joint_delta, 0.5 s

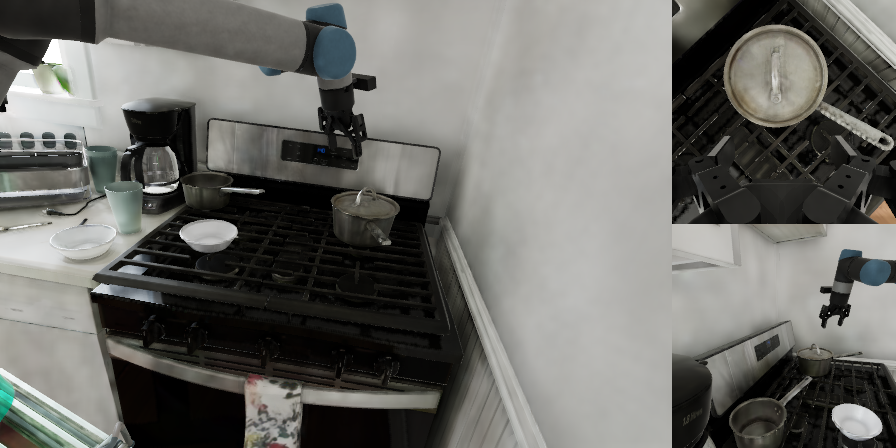R joints -229 -58 63 -113 -89 -4, 620 -504 299, 22 -22 -95, -71 -71 1, 85. Camera -242 -554 498, 91 5 -42, 11 -99 11

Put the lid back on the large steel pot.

done
